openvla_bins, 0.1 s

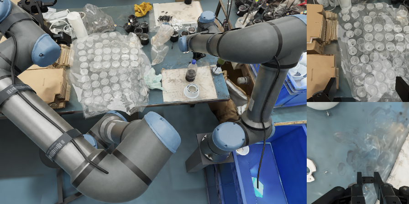R 276 -288 1180, 2 46 89, 47 78 -41, 20. L -383 -228 721, -3 -3 100, 100 -9 3, 88. Camera 961, -1 -46 -89

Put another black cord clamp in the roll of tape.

135 114 131 128 123 119 55 128 128 128 128 128 128 255
